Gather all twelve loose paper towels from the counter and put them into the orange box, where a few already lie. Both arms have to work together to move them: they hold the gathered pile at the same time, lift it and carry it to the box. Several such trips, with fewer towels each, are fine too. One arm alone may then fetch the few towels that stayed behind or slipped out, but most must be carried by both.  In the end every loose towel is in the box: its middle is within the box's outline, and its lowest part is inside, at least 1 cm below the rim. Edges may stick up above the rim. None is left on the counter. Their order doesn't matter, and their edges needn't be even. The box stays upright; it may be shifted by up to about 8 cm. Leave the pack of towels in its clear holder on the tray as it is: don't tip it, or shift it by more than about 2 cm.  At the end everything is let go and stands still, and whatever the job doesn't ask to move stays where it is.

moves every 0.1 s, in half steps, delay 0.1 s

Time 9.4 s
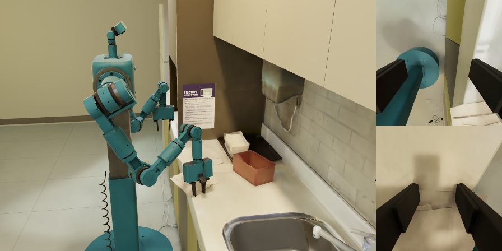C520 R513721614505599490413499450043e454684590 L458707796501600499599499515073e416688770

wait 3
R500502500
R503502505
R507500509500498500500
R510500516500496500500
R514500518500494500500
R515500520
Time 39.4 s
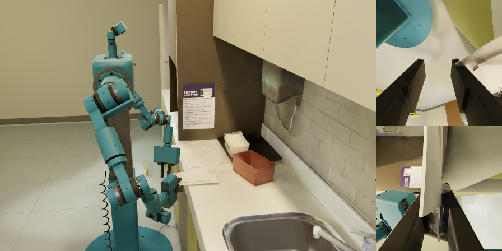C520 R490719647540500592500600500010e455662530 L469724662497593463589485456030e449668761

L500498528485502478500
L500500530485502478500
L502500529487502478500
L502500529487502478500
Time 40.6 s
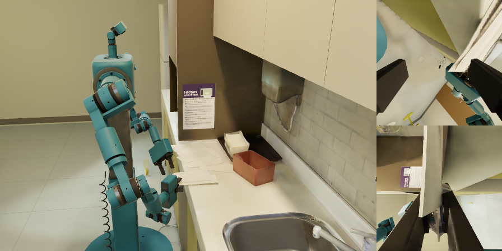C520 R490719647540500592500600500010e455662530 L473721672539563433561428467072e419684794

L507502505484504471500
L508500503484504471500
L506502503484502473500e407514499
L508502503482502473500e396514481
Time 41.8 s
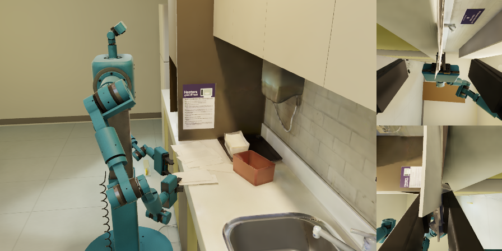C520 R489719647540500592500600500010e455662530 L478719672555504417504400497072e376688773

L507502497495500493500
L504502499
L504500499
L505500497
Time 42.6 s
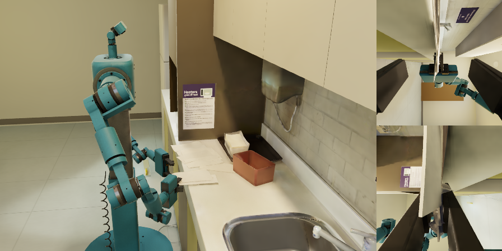C520 R489719647540500592500600500010e455662530 L479719671555500417501400501072e378688770

L501500494
L505500497
L502502498
L502502498
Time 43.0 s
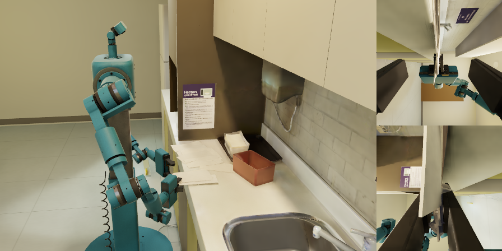C520 R489719647540500592500600500010e455662530 L480719670555500417501400500072e379689770

L503500496
hold
hold
hold
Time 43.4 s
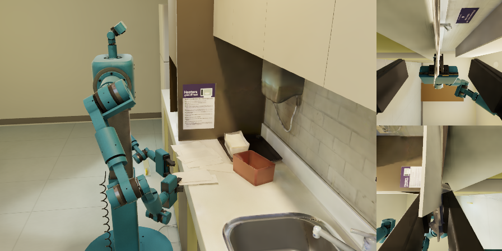C520 R489719647540500592500600500010e455662530 L480719670555500417501400500072e379689769

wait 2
R500500500500500500522 L505500495500498500494
R500500500500500500522 L510500489500498500494
R502500498500514500512 L510500487500498500489
R507500497500528500500 L510500487500496500489
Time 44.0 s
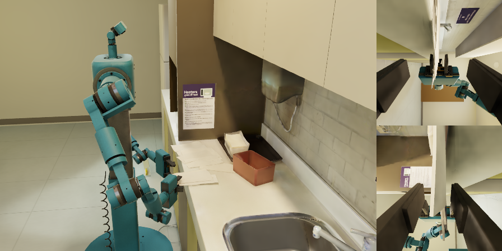C520 R490719647544499590502600500032e452663530 L481719668556500417501400500063e380688767

R505500495500532502500 L510500487500496500489
R501502494500530502500 L510500487500496500489
R498502498500516500500 L505498493498498500489
R498500500502514500500 L503498492498500500489e508502503
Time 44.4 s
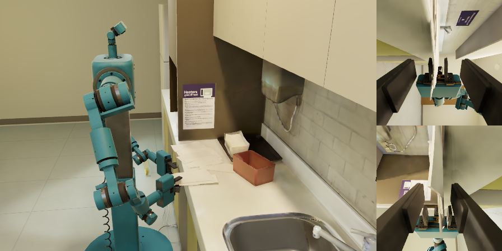C520 R489721646560501580500600499032e441668532 L484719665558500419501400500048e381688764

R505500497500522500500 L505500491500498500492e510500501
R503502496500520502500 L505500491
R503500496502518502500 L505500493
R504500499500518500500 L505500493500498500500
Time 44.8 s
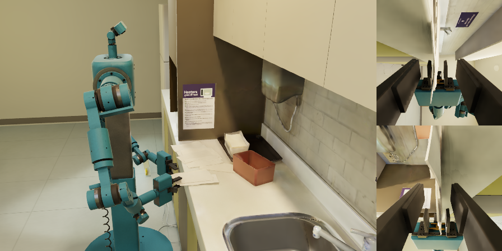C520 R491720645572500570501600499032e434672534 L485719664559500419501400501041e382688763

R504500499500516500500 L505500493
R500502498502514502500 L505500495
R502502500500512500500 L505500495
R504500501500512500500 L503500494500498500500
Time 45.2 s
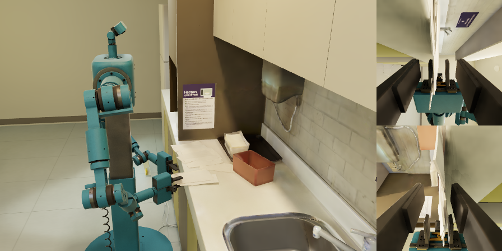C520 R492720645579500561501600499032e429675538 L485719662560500420501400501041e383688761

R504500499500510500500 L503500496
R504500499500510500500 L503500496e505502507
R504500499500510500500 L503500496e507502507
R502500500500508500500 L501498494500500500500
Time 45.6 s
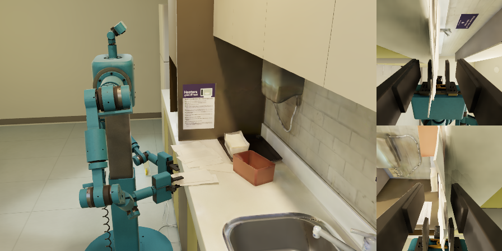C520 R493719645584500555501600499032e426677541 L486719661560500420501400501041e383688760

hold
R502502500500506500500 L500500498
R504502499500510500500 L503500496500498500500
R504500501502510502500 L503500496
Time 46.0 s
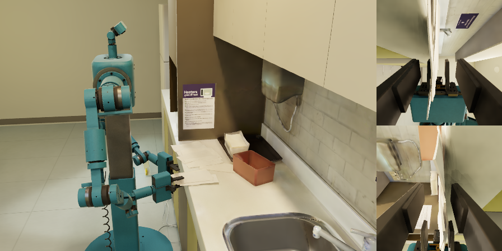C520 R494720644587500550501600499032e423679544 L487719661561500421500400500041e384688760

R504500499502508500500 L503500496e507502507
R502500498500508500500 L503500496e509502509
R502500500500510500500 L501500494
R502500500500508500500 L503500496500498500500
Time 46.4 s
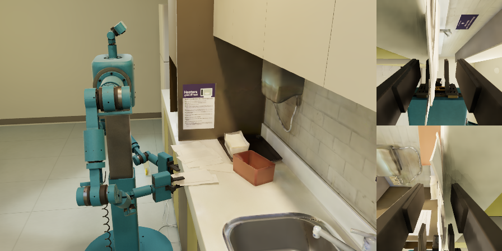C520 R494719644590499544501600500032e421680547 L487719660562500421501400501041e385687760

L503500496500498500494
L498500498500500500494
L500500500500500500489
L500500500500500500489
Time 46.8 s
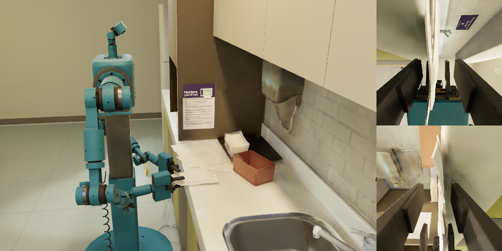C520 R495720644590500543500600500032e420681548 L488719660562500422501400500032e385687759

L500500500500500500489
L500500500500500500489
L500500500500500500489
L500500500500500500489
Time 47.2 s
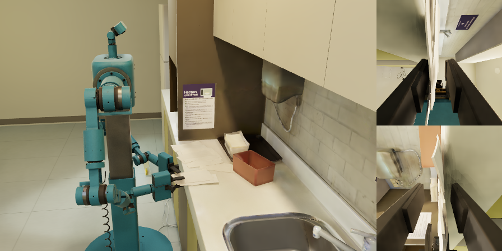C520 R495720644591500543500600500032e420681548 L488719660562500422501400500017e385687759

L500500500500500500491
L500500500500500500493
L500500500500500500495
L500500500500500500495
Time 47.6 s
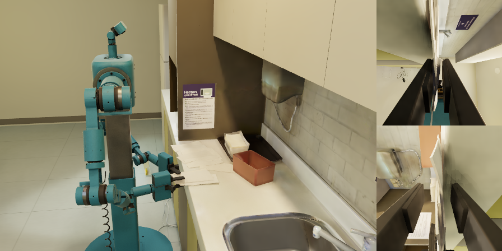C520 R495720644591500543500600500032e420681548 L488719660562500422501400500009e385687759

L500500500500500500495
L500500500500500500504
L500500500500508500500
L498500500500516500500
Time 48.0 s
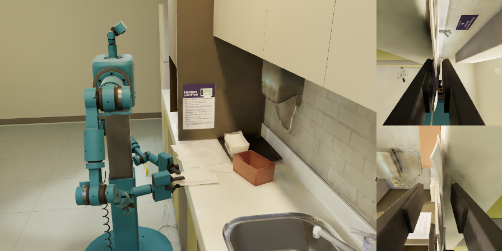C520 R495720644591500543500600500032e420681548 L487719659560500420501400501009e387688762

L498500500502518498500
L500502502502518498500e557506553
L502500500500510500500e538504534
hold
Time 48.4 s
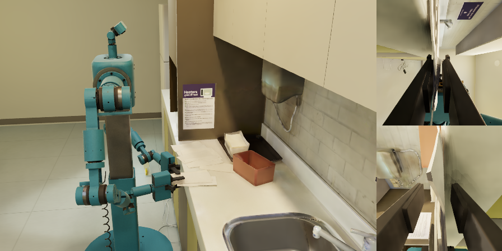C520 R495720644591500542500600500032e420681548 L488720660551501414501400500009e395689769

R500500500500500500494
R500500500500500500494
R500500500500500500489
R502500500500500500489
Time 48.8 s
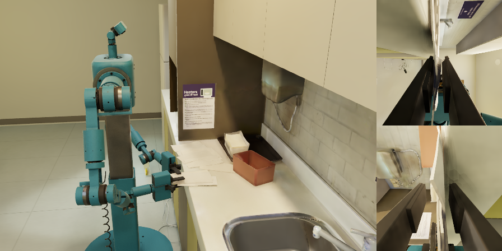C520 R495720644591500542500600500022e420681548 L488720660551501414501400500009e396689770

R500500500500500500489
R500500500500500500490
R500500500500500500492
R500500500500500500494
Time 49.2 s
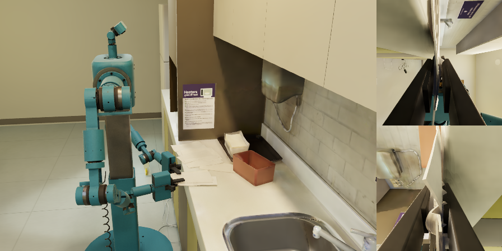C520 R495720644591500542500600500010e420681548 L488720660551501414501400500009e396689770

R500500500500500500495
R500500500500500500495
R500500500500500500504
hold
